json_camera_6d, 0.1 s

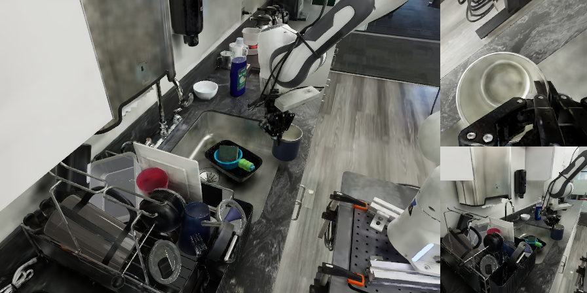R 186 -18 940, 14 86 48, -85 35 -38, 7. Camera 705, 0 -77 -63
{"arm": {"position": [0.186, -0.018, 0.940], "rotation": [0.503, 0.360, -0.786, -0.853, 0.353, -0.384], "gripper": 0.007}}

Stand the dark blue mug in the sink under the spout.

{"arm": {"position": [0.141, -0.016, 0.943], "rotation": [0.688, 0.227, -0.689, -0.701, 0.451, -0.552], "gripper": 0.000}}
